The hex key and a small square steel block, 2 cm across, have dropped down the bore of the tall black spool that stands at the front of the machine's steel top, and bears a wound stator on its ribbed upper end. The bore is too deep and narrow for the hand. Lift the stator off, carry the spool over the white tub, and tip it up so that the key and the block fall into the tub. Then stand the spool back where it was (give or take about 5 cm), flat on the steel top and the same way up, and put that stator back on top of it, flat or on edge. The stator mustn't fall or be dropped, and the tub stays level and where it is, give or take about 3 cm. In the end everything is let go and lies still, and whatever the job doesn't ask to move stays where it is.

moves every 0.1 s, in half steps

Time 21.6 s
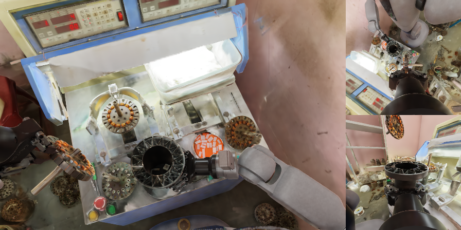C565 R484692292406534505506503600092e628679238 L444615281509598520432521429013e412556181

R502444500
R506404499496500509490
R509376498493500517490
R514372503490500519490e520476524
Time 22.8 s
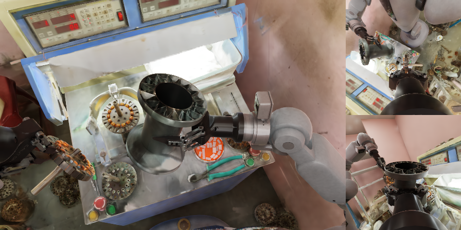C565 R487632305400503508509543590092e626675257 L444615281509598520432521429013e412556181

R493390548480510519490e488480567
R494392546482508519490
R494394542482508521490
R496414534485506516490e499466551
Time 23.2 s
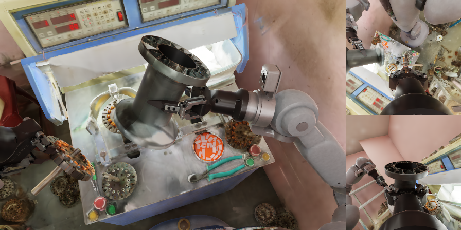C565 R485612315401493514507558581092e622673268 L444615281509598520432521429013e412556181

R498432524492506513490e521448542
R498466512499504506490
R498486498
R499492494
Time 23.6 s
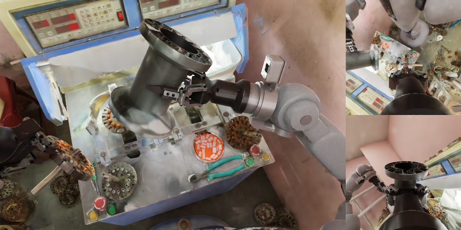C565 R485607317402490517507561579092e624668272 L444615281509598520432521429013e412556181

R501492496
R501490496
R501490496
R501492496
R500494498
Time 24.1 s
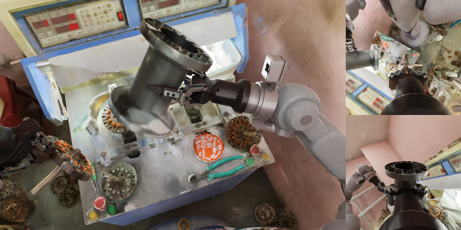C565 R485607317402490517507561579092e624668272 L444615281509598520432521429013e412556181

R500496498
R500496498
hold
hold
